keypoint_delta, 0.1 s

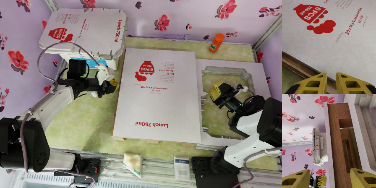R 332 689 346, -61 6 79, 1 100 -7, 46. L -120 655 348, 82 51 27, 37 -10 -92, 9. Camera 803, -1 91 41, 100 2 0

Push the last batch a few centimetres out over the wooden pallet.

R500500500500504500500495500 L491522503511481495520476488
